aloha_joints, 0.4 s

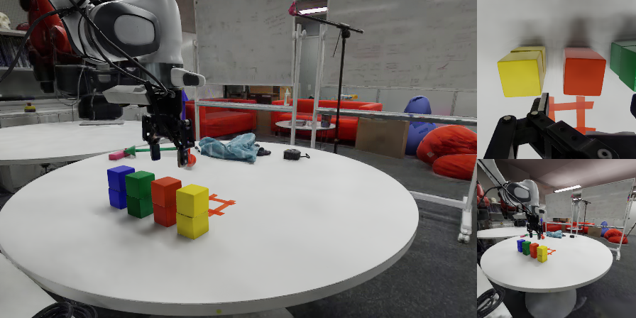R joints -2 -3 -9 -147 -1 146 -9, 440 -85 137, 1 -1 -100, 3 100 -1, 84. Camera 14 -579 322, 79 56 -26, 58 -81 0
[-0.039, -0.045, -0.152, -2.574, -0.013, 2.552, -0.155, 1.00]

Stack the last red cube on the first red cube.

[-0.040, -0.095, -0.152, -2.572, -0.023, 2.484, -0.146, 1.00]
